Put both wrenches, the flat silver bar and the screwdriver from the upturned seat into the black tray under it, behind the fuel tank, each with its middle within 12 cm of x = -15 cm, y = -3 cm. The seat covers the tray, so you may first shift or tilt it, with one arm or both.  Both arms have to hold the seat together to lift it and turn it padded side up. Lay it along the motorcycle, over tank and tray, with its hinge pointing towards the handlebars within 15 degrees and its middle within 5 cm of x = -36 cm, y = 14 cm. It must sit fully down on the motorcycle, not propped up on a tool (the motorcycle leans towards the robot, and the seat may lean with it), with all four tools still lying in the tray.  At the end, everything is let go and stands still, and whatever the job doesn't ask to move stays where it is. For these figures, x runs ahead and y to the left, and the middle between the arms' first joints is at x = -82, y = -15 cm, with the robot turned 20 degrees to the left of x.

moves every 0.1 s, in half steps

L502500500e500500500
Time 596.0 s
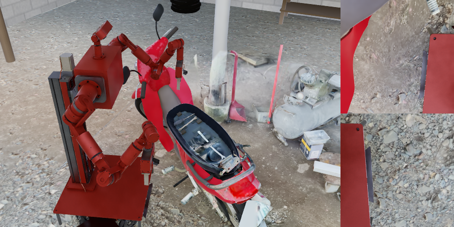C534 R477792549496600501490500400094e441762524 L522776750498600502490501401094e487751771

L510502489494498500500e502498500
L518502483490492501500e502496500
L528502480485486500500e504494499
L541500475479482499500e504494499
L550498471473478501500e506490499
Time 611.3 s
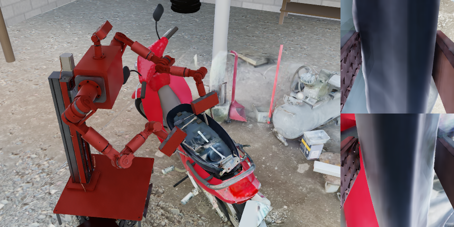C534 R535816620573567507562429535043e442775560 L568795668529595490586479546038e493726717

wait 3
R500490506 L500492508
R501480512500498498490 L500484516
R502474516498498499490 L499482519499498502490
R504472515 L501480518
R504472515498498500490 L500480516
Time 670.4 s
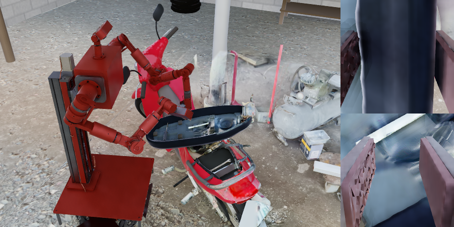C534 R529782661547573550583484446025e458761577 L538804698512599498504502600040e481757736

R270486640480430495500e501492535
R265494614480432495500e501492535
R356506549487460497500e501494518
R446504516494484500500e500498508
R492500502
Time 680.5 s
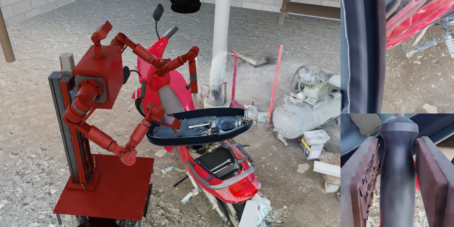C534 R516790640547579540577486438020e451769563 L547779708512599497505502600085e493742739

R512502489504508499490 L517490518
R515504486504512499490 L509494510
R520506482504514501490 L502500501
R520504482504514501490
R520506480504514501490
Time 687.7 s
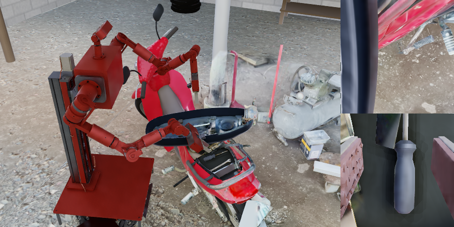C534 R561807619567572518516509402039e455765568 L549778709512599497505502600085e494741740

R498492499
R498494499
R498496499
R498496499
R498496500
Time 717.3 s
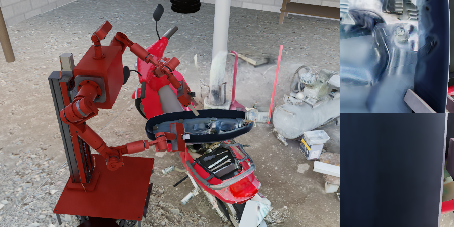C534 R538811648559557557505568427058e431778577 L545764656557582502498504400085e488731714

R492474510481500497490e513494509
R494476510484500496490e513496501
R494480510484500496490
R493474512481500497490
R491472515481500497490
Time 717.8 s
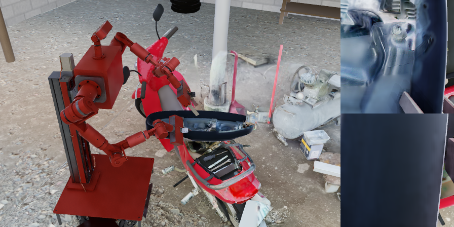C534 R536806649561565546501557418056e434776581 L545764656557582502498504400085e488731714

R491476515483498496490e523488509
R493476514483498498490e530486503
R495472514483500496490
R496468516483502496490
R496472516485502498490
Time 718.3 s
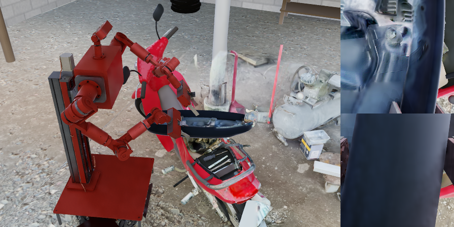C534 R533800652561572533499543410055e439772586 L545764656558582502498504400085e488731714

R498474515487500499490e536480503 L508510498
R498476515489500499490e540478496 L514520498501500504500
R499478513489500497490 L515522500501500506500
R497478513489500497490 L514522498501500506500
R497478513489502499490 L514522498
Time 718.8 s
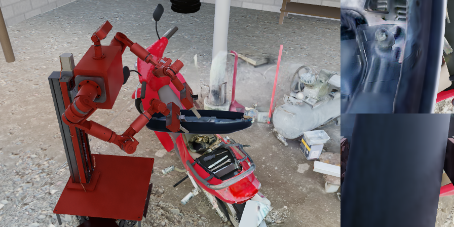C534 R532795655562575524497534406055e446767589 L548769656555584503498505400085e488731714

R499484511493500498490e531480498 L510516499500500502500
R499484511493500498490e535478491 L510518499501500504500
R500484508489500499490 L514520498
R499482511491500498490 L514520498500500502500
R499484511491500498490 L512520499
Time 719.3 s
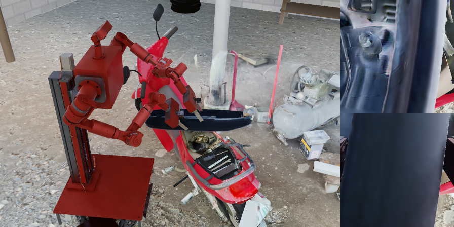C534 R531792657562576518495527404055e451762591 L552774656553585503497505400085e488731713

R499486511491500498490e524474506 L510518499500500502500
R498486509494500500490e527476501 L510516499499500504500
R500488506494500500490 L508512500
R501494504 L506512500
R500496502 L506512500
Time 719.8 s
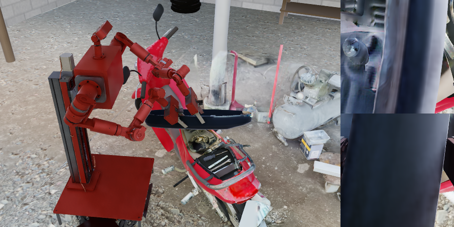C534 R530790659562577514493523403054e455758593 L554778656551586503497505400085e488731713

R502498501 L506512500
L506510500
Re512494489 L506508500
Re514494488 L504508501
R502496501 L504508501
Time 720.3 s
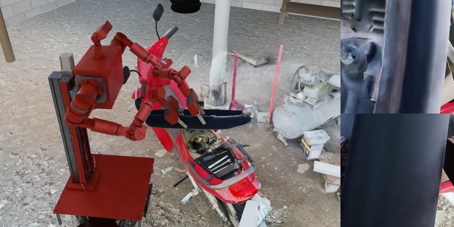C534 R531790658563577513494522403054e456757592 L556780656552586503497505400085e488731713

L504506501
L504506499
L502506500
L502504500
L502504501
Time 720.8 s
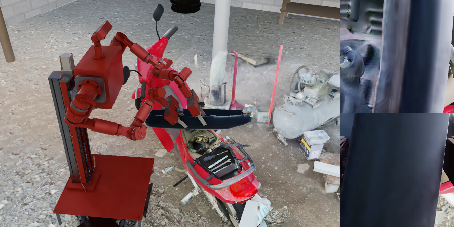C534 R531790659563577513494522403054e457757592 L557781656551586503497505400085e488731713

L502504501
L502504500
L502504500
Re508498492 L504504501
Re508496490 L504504499
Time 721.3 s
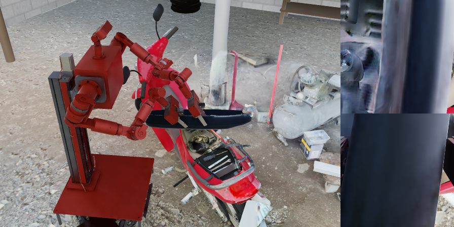C534 R531790659563577513494522403054e457756592 L557782656551586503497505400085e487731713

L502504500
L502504500
L502504501
L502504501
L500504500502500500460
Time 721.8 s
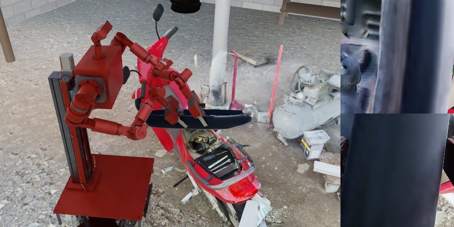C534 R531790659563577513494522403054e458756591 L558783656552586503497505400077e487731712

L500502500502500500460
L500500500500500500460
L500500502500500500460
L501500506502500501460
L501502506502500501460
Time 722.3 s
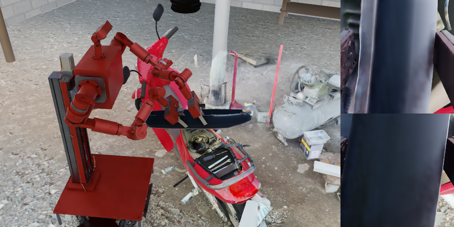C534 R531789659563577513495521402055e458756591 L558782653552586501497503400045e487730711

L501500504502500500460
L501500506
L501502506
L501502506
L501500506
L501500506
L501502506
L501502506
L501502506
L501502506
L501500506
L501500506
L501502506
L501502506
L501502504502500500522
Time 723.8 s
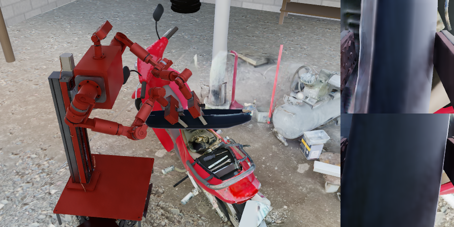C534 R531789659563577513495521402055e458756591 L558782653552586501497503400047e487730712

L501502506502500500522
L501502506502500500516
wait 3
L500500500
L502502500
L502504500
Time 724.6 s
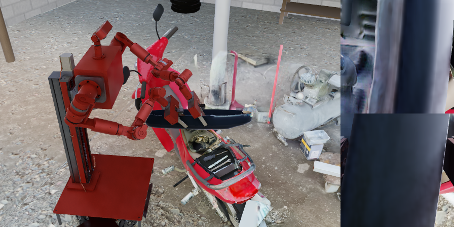C534 R531790659563577513494522403054e458756591 L558783655552585503497505400066e487731712

L502504500
L502506501
L502506501
L504504501
L504504499
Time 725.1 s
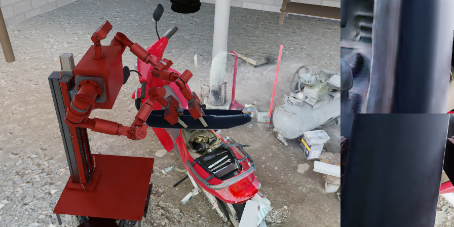C534 R531790659563577513494522403054e458756591 L559785655552585502497505400066e487731712

L502504501
hold
L502502500500500500460
L502502500500500500460
L501500504500498500460
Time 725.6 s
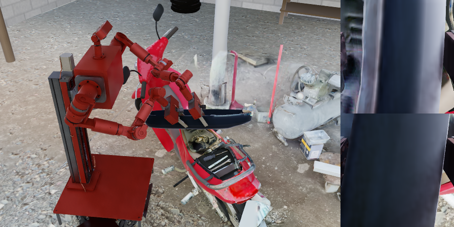C534 R531789659563577513495521402054e458756591 L559784654552585501496504400056e487731711

L501500504500498500460
L501502504500498500460
L501502504
hold
L501502504
L501502504
L501502504
hold
L501502504
L501502504
L501502504
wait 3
L501500504
R505492497498494499490 L507490504498494499490
R511484493493490498490 L512480507493488498490
R513482493491486496460 L513476509491486498460
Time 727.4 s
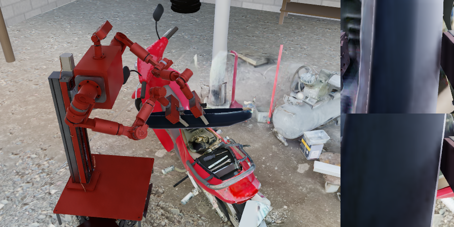C534 R532787658563576515499520402050e459755590 L560782655553585502501502400052e487730712

R513480493491486496460 L512476507493488496460
R508488492493492496460 L509484504495490497460
R509486494495492495460 L509484504495492497460
R513482493493488496490 L511476503493488496460
R515478492490486494490 L512474507491486496460
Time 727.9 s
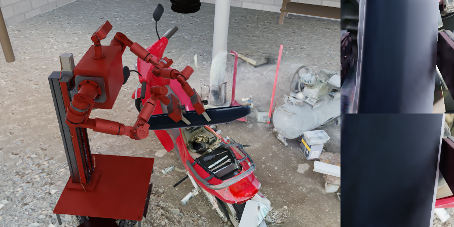C534 R534783658564575517510514401049e462753588 L563778658554584503511497401048e488729712

R514478490490488494490e503496497 L510476506491488496460
R512480491491488496490e500498500 L510476506493488496490
R513482493491488496490 L512476505493488496490
R515478492492488494490 L512474505492488494490
R516478492492488494490 L512472505492490494490
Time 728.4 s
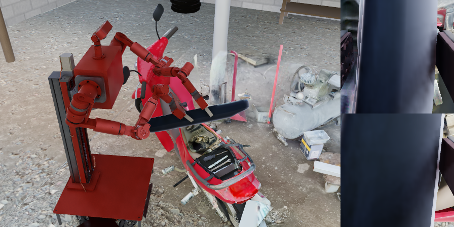C534 R537778656565574519522506403049e464751586 L565773661557582505524489404047e489728713

R516478492492488494490 L512472505493490496490
R516478492492488494490e501498498 L512472505493490496490
R511486495497494497490e495504505 L504482501497496497490
R510486498497494497490 L505482503499496494490
R513482495495490495490 L510476506496492493490
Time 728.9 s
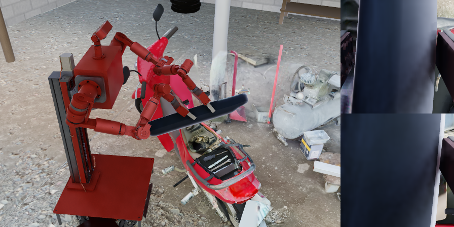C534 R540774654566572521533498406050e465750585 L567767662560580506533482408047e490728714

R517478494492488494490 L512472505492488494490
R517478496494488493490 L510472506492490494490
R514484497497492495490e495504503 L507480504497494495490
R514484497495492495490e494506508 L507480504497494495490
R515480496494490493490 L510474506494490493490
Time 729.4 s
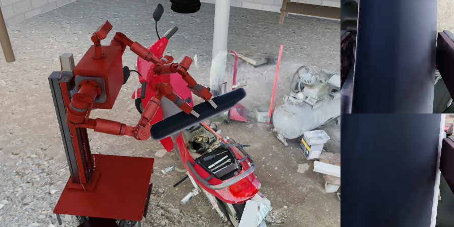C534 R544769653567570523542490410050e466749583 L570762665563577507542474413047e490727714

R519478495492486492490 L510472508492488492490
R519478495492486492490 L510472508491488490490
R522478496494486491490 L511474510491488490490
R522478498491486490490e500502498 L511474510491486490490
R522478498491486490490e497504503 L511474510491486490490
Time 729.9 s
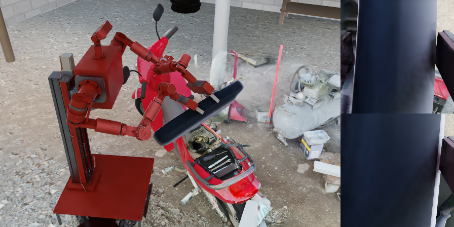C534 R550764652569567527554477419050e468747581 L572755668569572510552462423047e490727714

R516486498496490493490 L505482505496492493490
R516484498496490493490 L506480507494490491490
R518480499493486489490 L507476511491486490490
R521478501493484487490e500500498 L507476513491486488490
R516486500496490493490e494506508 L506482507494492491490
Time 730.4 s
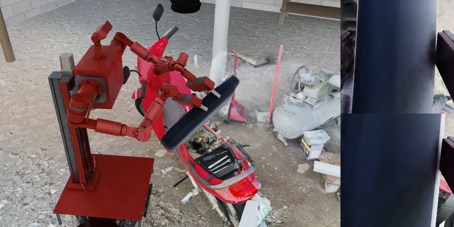C534 R554760651571563532562466429050e469747579 L574750671573567514557452434047e490728714

R515486502496490493490 L504482509494490491490
R518480506493486489490 L505478513493486487490
R522476505490484486490 L506476515490484486490
R513486501496492493490e496502507 L504484507494492491490
R513486503494492491490e494506510 L500484508493492489490
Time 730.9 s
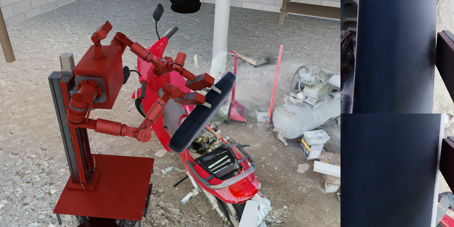C534 R559756652572559536566455440049e469746578 L575746675577561519560442445047e489730715

R517482508491486488490 L500480515490486486490
R518480508490484486490 L500478516490484486490e504500507
R518480508490484486490 L500478516490484484490e504500509
R519478510490482484490e498502500 L499476519489482482490
R515482509492484485490e493506506 L498480515490486484490
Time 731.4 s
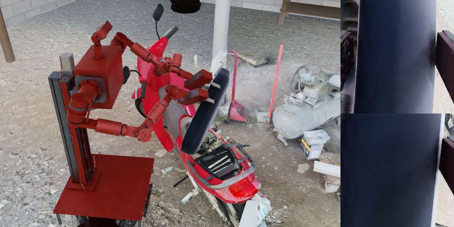C534 R563751654574553542568441456049e470745577 L574742680581553526559429461047e489732716

R513484511492484485490 L494482516490486484490
R516482513489482482490 L492482518487482483490
R513484509490484486490 L495484514490486484490
R511484510490484486490 L491486513490486484490
R510484514489482482490e496504507 L486486518487480481490
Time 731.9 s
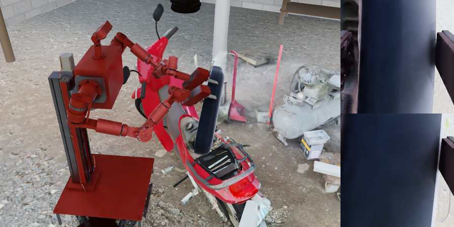C534 R567747657573547549564428473049e471744575 L571739685583544535553418477046e488735716

R509486512490484486490e491508515 L491488513490484484490e502498501
R505490513491486488490 L488494511490486486490e503498505
R504490517490482486490 L484494517490484484490
R504490515490482484490 L486494516490486484490
R500492516490486486490 L485498514488486486490
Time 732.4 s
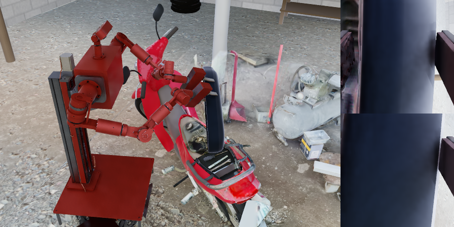C534 R568745661571543555558419489049e471744576 L567739690582537543544411492046e487737716

R499496519489484488490e497500513 L485502514488486486490
R499496519486482487490e496500516 L483504515488484485490
R500496515492490492490 L488500509491490490490e503498503
R498498515494490493490 L490502509492492492490e506496509
R494500518491488490490 L487504516489490490490
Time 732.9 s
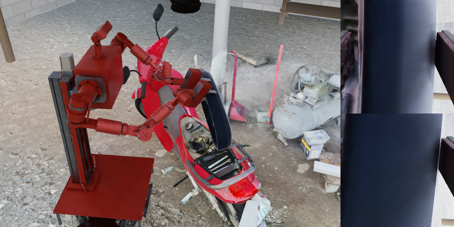C534 R568745664568543560552414503049e471743578 L562741694580534550537407504046e486738716

R493500520487486489490 L486508516487488489490
R493500522487486491490 L486508516486488487490
R497498513492492494490e494500518 L492502508491492490490
R495500512495494495490e493504520 L494504508494494493490e506494507
R492504517492492494490 L490506511492492492490e509496510
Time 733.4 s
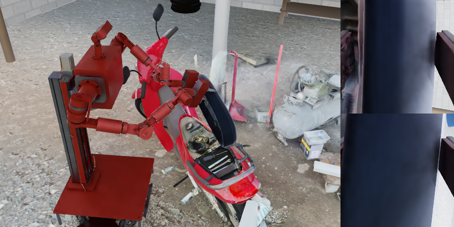C534 R567746668565544562546412514048e471742581 L558745697577533554531406514046e485741717

R492504518490490494490 L490508511490492492490
R492502517490490494490 L492506510490494492490
R493502514492492494490 L492506510492494492490
R493502514492494494490e494500516 L494504510492494494490
R493502514493494496490e494500518 L496502507492494494490e506496507
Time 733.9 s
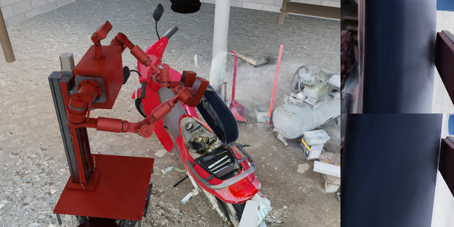C534 R566747672563546562542412522048e471741583 L556748700575535556527406522046e485743719

R494500510495494497490 L497498505494496493490e510492508
R496500507497494497490 L499498502497498495490
R496502509495494497490 L497500505495496495490
R494502510495494495490 L497502505494496493490
R494502510495496495490 L499500504494496493490
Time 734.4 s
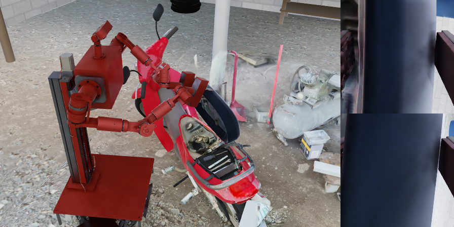C534 R565748673562547563540412526048e471741585 L554750701574535558524406525046e485742720

R496502507495496497490 L499500502495498495490
R496500507495494497490 L499500502495498495490e508492506
R496500507497496497490e493504512 L499498502496496493490e510490506
R496500507497496497490e491506515 L500496502497498495490
R496502507 L500498502497498495490
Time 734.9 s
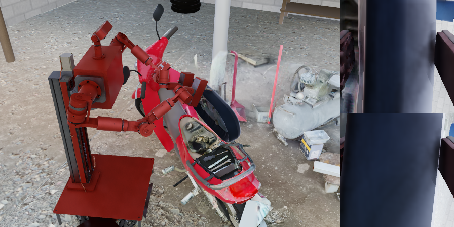C534 R564749675561547563539412528048e470741586 L553751702573535558523407528046e486742721

R495500505497496497490 L500498502497498495490
R497500505497496497490 L502496501497498495490
R497500505497496497490 L502496501497498495490
R495500505495496497490 L500498502495498495490
R495500505495496497490 L500498502495498495490
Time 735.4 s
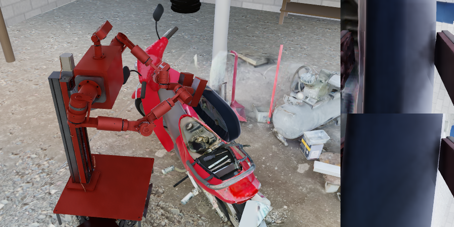C534 R564749675561548563538412530048e470741587 L552752703573535559522407529046e486743721

R497500505497496497490 L500496502497498495490e507490504
R497500505497496497490 L500496500497498495490e509490504
R496500507497496497490 L502496501497498495490
R496500507497496497490 L502496501497498495490
R497500505497496497490 L500496502497498495490
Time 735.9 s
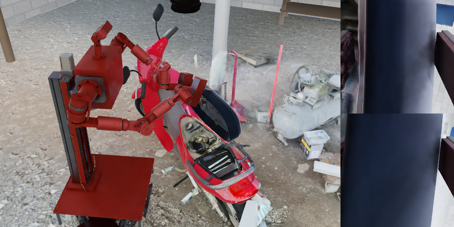C534 R564750676560548564537412531048e470741587 L551753704572536559521407530046e487742722

R497500503497496497490 L502496500497498495490
R497498503 L504496499497498495490
R499498502e496502509 L504494499497500495490
L504492499
R497498503 L504494499
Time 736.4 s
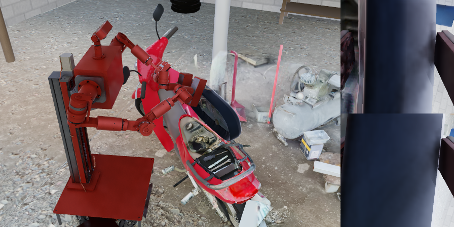C534 R564749676560548564536412532048e470741588 L551753704572535559520407531046e486742722

L504494499
L504494499
L504494499
L504494499
L504494499
L504494499
L504494499
L504494499
L504494499
R510500506499494494490 L511494501499494494490
R521500511499490490490 L517494504498488492490
R524496512501488489490 L520494505498488492490
R522498513500488492490 L519494503498490492490
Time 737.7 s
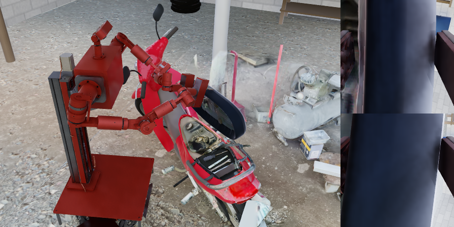C534 R568750678558545568529411534048e471739589 L554753705569534564516407532046e486741719

R513506509500492494490 L515502500498492492490
R506514509500494494490 L511510501498494492490
R506518507501494496490 L508514500499496494490
R506516507501494496490 L508512500499498494490
R505514505 L506508500499498494490
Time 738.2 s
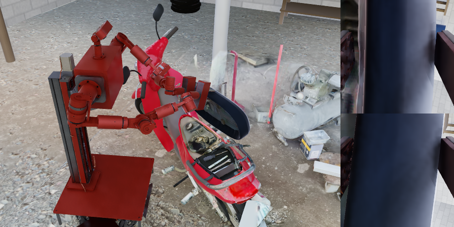C534 R570754680557542571524409534048e470738591 L556757706567532567513406533046e485741717

R503510505499496496490 L506506500499498494490
R501506504 L506502499
R499506502 L505502497e506490499
R499508502 L503504497e506490499
R497510503 L504502499
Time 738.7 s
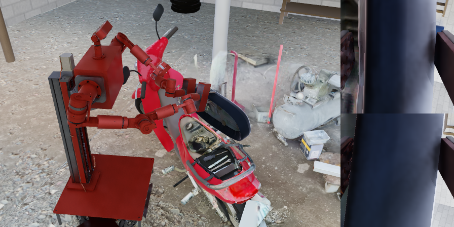C534 R571756680556541572523409534048e470738592 L556760706566532568512406533046e485740717

R497508503 L504502499
R499508502 L503502497
R497508503 L503502497
R497506503 L504500499
R499504502 L504498499499498494490
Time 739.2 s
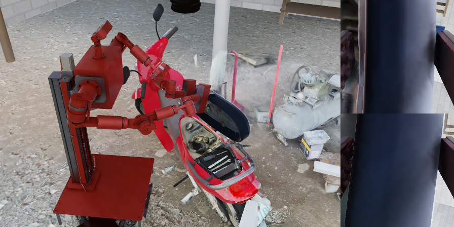C534 R571758680556541572523409534048e469739592 L556762705566532568512406533046e484741717

R497504503 L504498499
R497504503 L504498499
R497504503 L504498499
R497504503 L504498499
R497506505 L504498499
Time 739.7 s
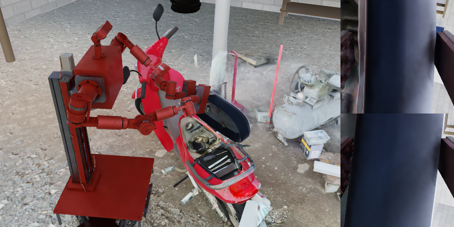C534 R571759680557541572523409534048e469739592 L556763705566531568511406532046e484741716

R497504505 L504498499
R497504503500496498490 L504498499
R497504503 L503498497e506490499
R497504503 L503498497e506490499
R499504502 L506496499
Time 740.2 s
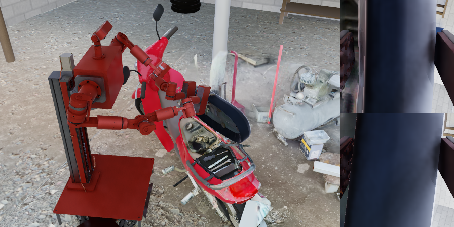C534 R571760680556541572522409534048e469739592 L556764705566531568511406532046e484740716

R497504503 L504498499
R497502503 L504496499
R497502503 L503494497
R497500503 L503494497
R497500503 L504494499
R497500503 L504494499
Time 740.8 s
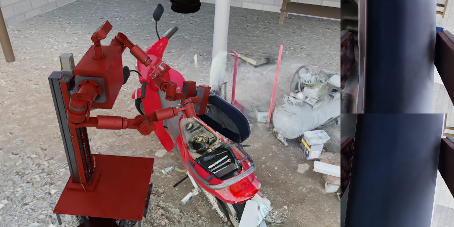C534 R571761680556540572522409534048e469739592 L556764705566531568511406532046e484741716

L504496499
hold
hold
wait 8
R489502497501500496490 L492498494499500496504
R479504489504500491490 L482500488500502494500
